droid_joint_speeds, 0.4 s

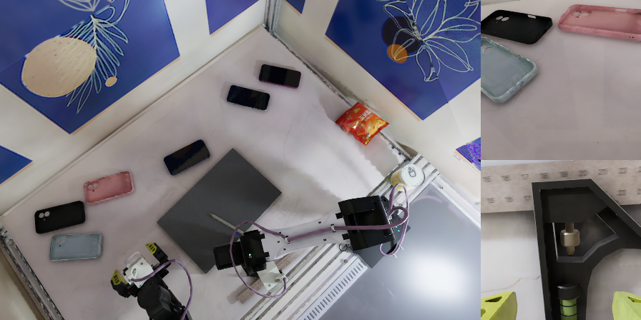R joints 61 117 84 -61 -8 -112, 156 22 36, -16 1 -99, 12 99 -1, 49. L joints -8 91 20 48 -12 4, 385 288 84, 92 8 -38, 3 -99 -14, 93. Camera 195 58 999, 22 -20 -96, -66 -75 0

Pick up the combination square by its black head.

[0.00, 0.03, -0.04, 0.06, 0.00, -0.01, 0.47, 0.00, 0.00, 0.00, 0.00, 0.00, 0.00, 0.00]
